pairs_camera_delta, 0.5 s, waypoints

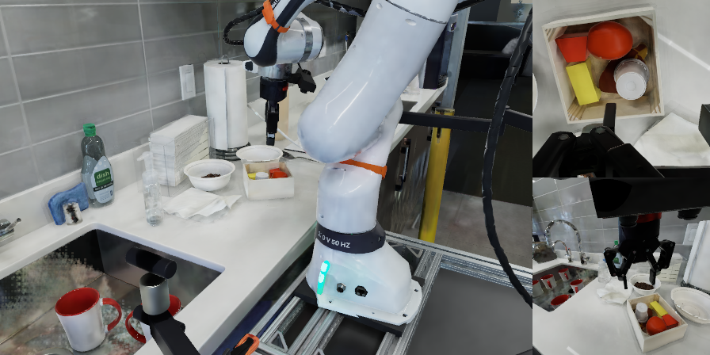R 11 -106 1134, -5 89 46, 1 46 -89, 65. Camera 526, 0 -92 -39

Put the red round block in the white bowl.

position x=+20 y=+40 z=+62 rotation rx=+2.5 ry=-6.6 rz=-5.8 grip=-1
